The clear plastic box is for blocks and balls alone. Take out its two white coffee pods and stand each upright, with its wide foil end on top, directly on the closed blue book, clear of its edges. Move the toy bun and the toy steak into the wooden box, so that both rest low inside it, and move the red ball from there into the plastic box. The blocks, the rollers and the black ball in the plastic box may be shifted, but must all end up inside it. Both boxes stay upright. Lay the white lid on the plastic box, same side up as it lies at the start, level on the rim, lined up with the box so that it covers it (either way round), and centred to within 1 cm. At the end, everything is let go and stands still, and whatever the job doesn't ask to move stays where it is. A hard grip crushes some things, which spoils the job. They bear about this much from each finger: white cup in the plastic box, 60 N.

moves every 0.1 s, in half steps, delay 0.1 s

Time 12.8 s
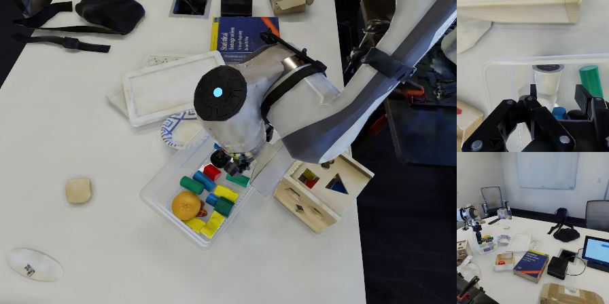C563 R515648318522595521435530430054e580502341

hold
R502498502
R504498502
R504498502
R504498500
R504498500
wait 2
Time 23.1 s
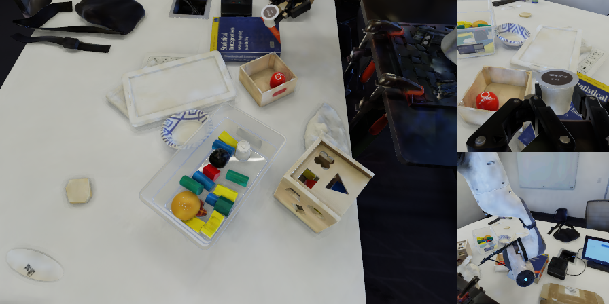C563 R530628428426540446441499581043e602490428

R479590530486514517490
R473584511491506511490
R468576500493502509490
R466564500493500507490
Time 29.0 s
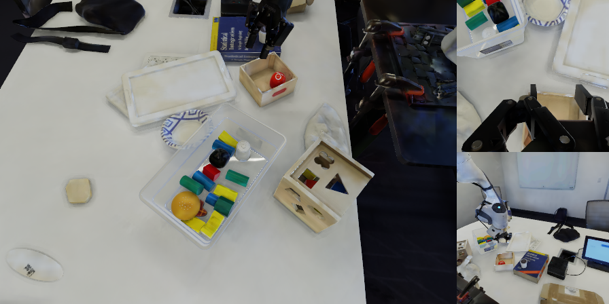C563 R516623382470589465443513581054e595471385

R490486414523494474500
R487486418525494477500
R485488418525494477500
R483490416525494477500
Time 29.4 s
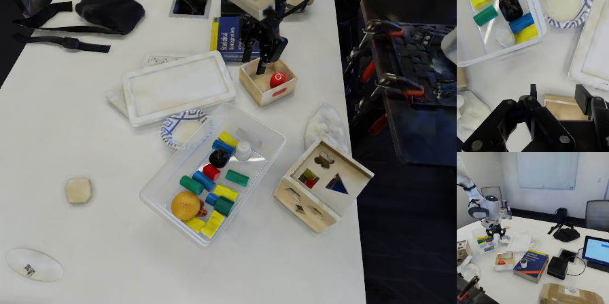C563 R513621366485596478442509581054e595471370

R484494414525494475500
R481500415525492475500
R477508419527492475500
R475512421529490475500
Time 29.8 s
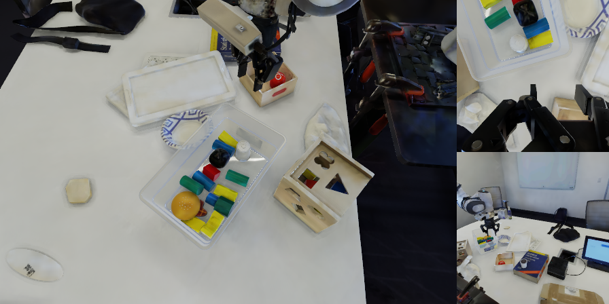C563 R511619351496599490440505580054e596473356

R475514423531490475500
R473516422531490475500
R471516422533490476500
R469514422533490476500
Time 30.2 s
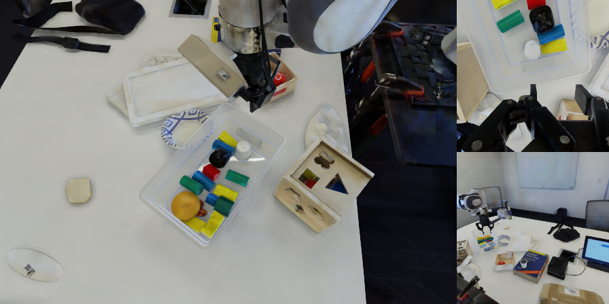C563 R508619336506600505436500577054e595479344

R470530426533488476500
R470544430535488476500
R473554439533490478500e465630420
R481574470524492483500e471620432
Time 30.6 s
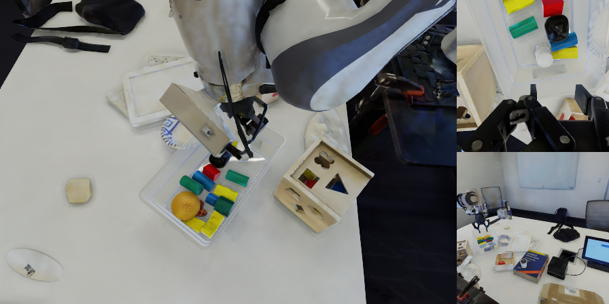C563 R506622324516597520433495574054e592490334

R491584495517494488500
R501584510509496491500
R504572515505498491500
R503552512501500492500
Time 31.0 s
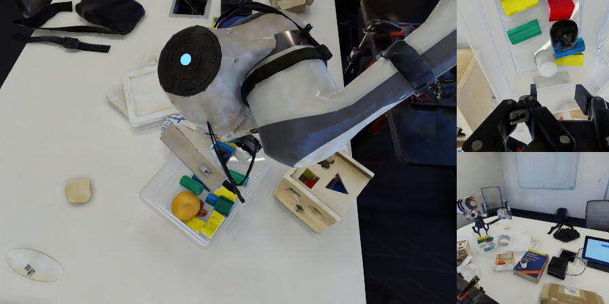C563 R505632323518594529430491571054e590501327

R501540506497500494500e496540483
R502532504494500495500e500534484
R502530504496498496500
R504528502496494496500
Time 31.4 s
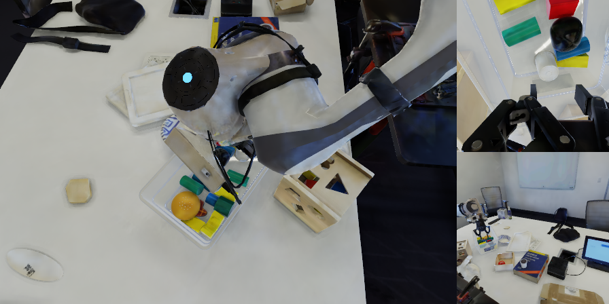C563 R506638325519594530432490573054e589506325

R504528502494494495500
R504528504494494495500
R503528506495494493500
R504524504495494493500e499524490
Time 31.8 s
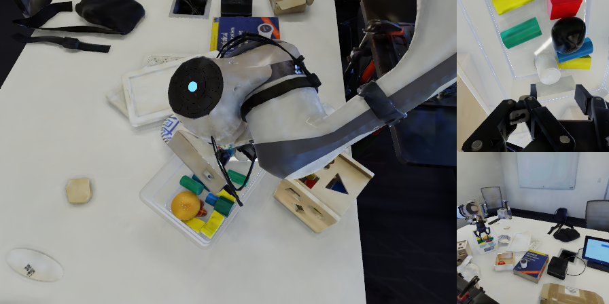C563 R506641326518593531432490573054e590508323

R502518502493494493500e501522490
R500514500494494495500
R500510498494492495500
R500510498495492493500
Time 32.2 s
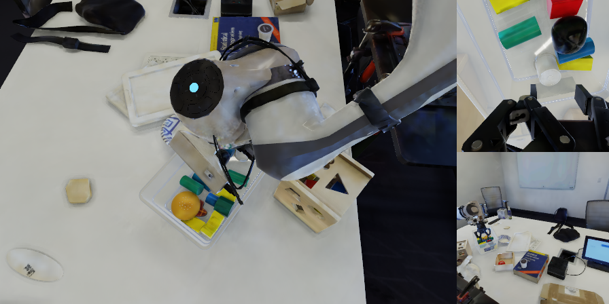C563 R507642326519594530432490573054e590510322

R500510498495494493500
R500508502495496493500
R502506502496496496500
hold
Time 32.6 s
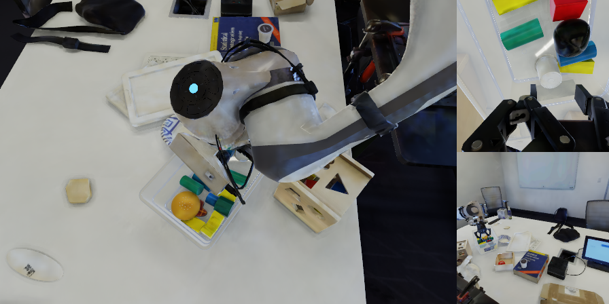C563 R506643326519594529430492571054e590511322

hold
R502496498
R502496498
hold
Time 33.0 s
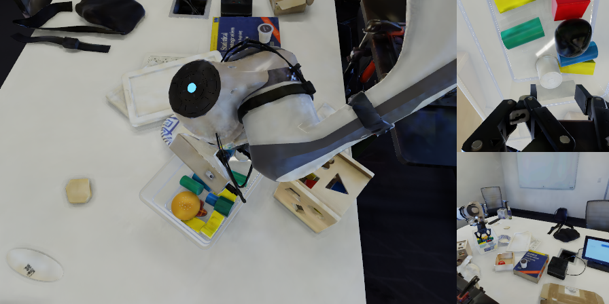C563 R506643326520594529430493571054e590511322

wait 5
R506520505
R507542511500496500500
R510558515
R508566519
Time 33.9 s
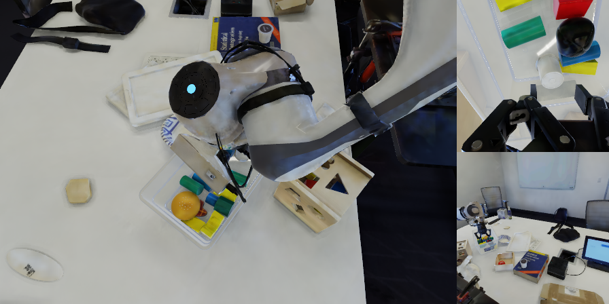C563 R508646327521593529429494570054e589513322

R504566517
R502560514
R499546510
R495536508
